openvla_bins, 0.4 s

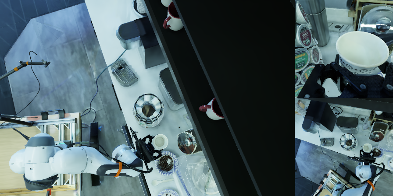R 80 266 1306, 77 -38 52, 53 83 -19, 81. Camera 1479, 0 -22 -97

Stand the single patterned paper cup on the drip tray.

54 112 118 128 125 115 232
